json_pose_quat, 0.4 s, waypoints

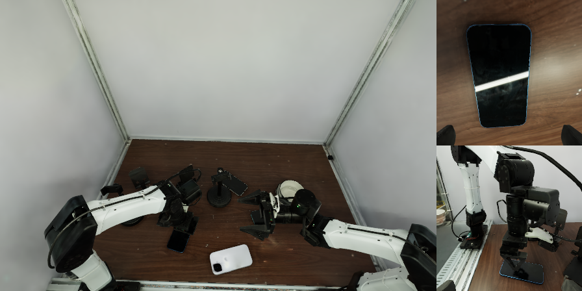R 185 -32 246, -2 100 -3, 100 1 -3, 88. L 203 184 80, 1 -4 -100, -25 -97 3, 88. Camera -124 49 876, 69 0 -72, 3 -100 2
{"right": {"position": [0.185, -0.032, 0.246], "rotation": [0.503, -0.511, -0.504, -0.481], "gripper": 0.088}, "left": {"position": [0.203, 0.184, 0.080], "rotation": [0.018, 0.992, -0.125, 0.008], "gripper": 0.088}}

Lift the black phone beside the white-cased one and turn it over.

{"right": {"position": [0.187, -0.032, 0.252], "rotation": [0.507, -0.502, -0.503, -0.488], "gripper": 0.089}, "left": {"position": [0.195, 0.193, 0.074], "rotation": [-0.004, 0.992, -0.123, -0.004]}}
